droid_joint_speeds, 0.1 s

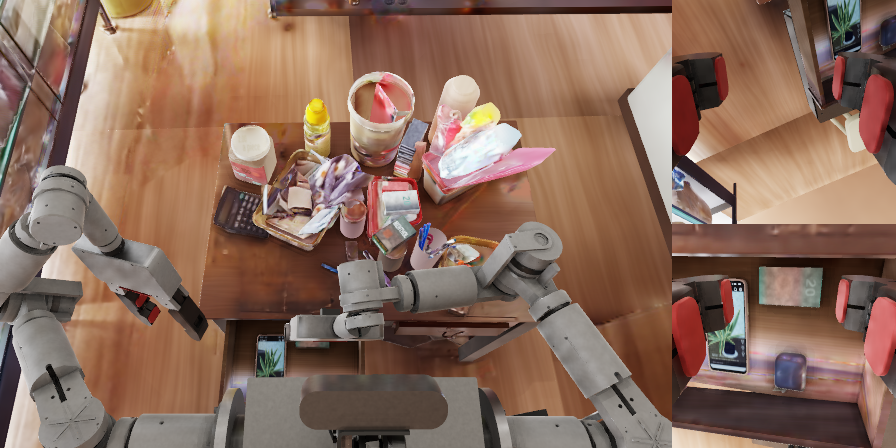R joints -9 114 9 -77 69 90 98, 253 80 -3, 14 20 -97, 3 -98 -20, 106. L joints -150 -52 127 -114 -101 127 -56, 249 393 136, -27 -14 -95, -34 -91 23, 106. Camera 14 46 1226, 40 -1 -92, 0 -100 1

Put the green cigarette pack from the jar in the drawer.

[0.42, -0.22, 0.44, -0.11, 0.33, 0.39, -0.13, 0.00, 0.00, 0.00, 0.00, 0.00, 0.00, 0.00, 0.00, 0.00]
